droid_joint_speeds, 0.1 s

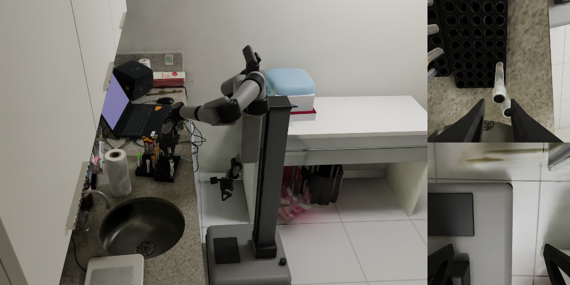R joints 42 9 4 -69 -6 9 -3, 135 -187 -426, 30 0 -95, 0 -100 0, 89. L joints -82 57 -84 -118 9 37 -65, 416 145 134, -5 -2 -100, -98 20 4, 25. Torso joints 705. Base. Camera 321 1656 1224, -6 -82 -56, -100 7 0

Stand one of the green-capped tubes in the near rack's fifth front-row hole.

[0.00, 0.00, 0.00, 0.00, 0.00, 0.00, 0.00, 0.01, 0.10, -0.74, 0.43, 0.82, -0.01, 0.02, -0.26, 0.70, 0.000, 0.000, 0.000, 0.00]
